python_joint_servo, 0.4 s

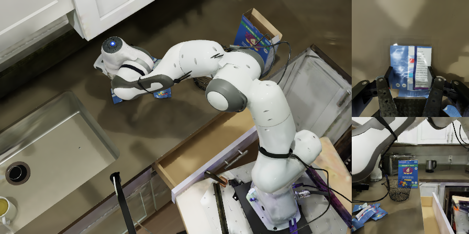R joints 18 35 21 -97 -16 131 -41, 550 399 23, 2 0 -100, 100 -4 2, 64. Camera -312 486 1575, 40 -15 -90, -34 -94 0
arm.servo_j([0.317, 0.611, 0.362, -1.698, -0.279, 2.293, -0.720])
arm.gripper.move(0.064)

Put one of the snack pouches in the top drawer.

arm.servo_j([0.299, 0.549, 0.387, -1.684, -0.241, 2.200, -0.743])
arm.gripper.move(0.023)
